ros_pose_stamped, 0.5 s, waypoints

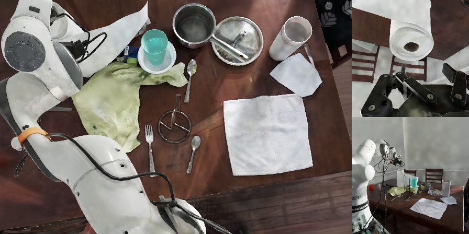R 748 526 361, 52 35 -78, -57 82 -2, 75. Camera 371 123 1195, 17 1 -99, 6 -100 0
pose: {position: {x: 0.7483, y: 0.5265, z: 0.3606}, orientation: {x: -0.284, y: 0.898, z: 0.093, w: 0.321}}
gripper: {position: 0.0751}

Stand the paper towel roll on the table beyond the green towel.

pose: {position: {x: 0.7085, y: 0.4992, z: 0.3766}, orientation: {x: -0.286, y: 0.902, z: 0.089, w: 0.310}}
gripper: {position: 0.0849}
